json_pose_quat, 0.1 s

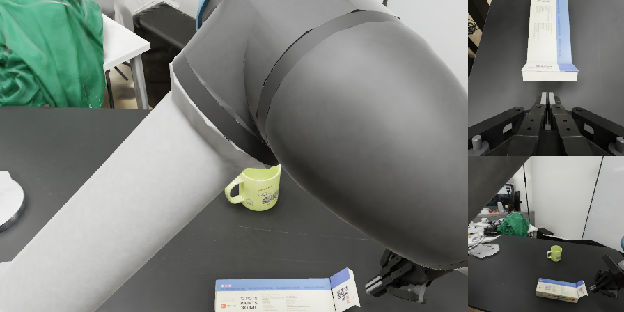R 375 -425 77, -3 55 -83, 100 5 0, 1. Camera -76 -201 821, 71 3 -70, 4 -100 0
{"arm": {"position": [0.375, -0.425, 0.077], "rotation": [0.210, -0.659, -0.694, -0.199], "gripper": 0.001}}

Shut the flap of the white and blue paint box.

{"arm": {"position": [0.376, -0.417, 0.104], "rotation": [0.145, -0.675, -0.711, -0.136], "gripper": 0.000}}
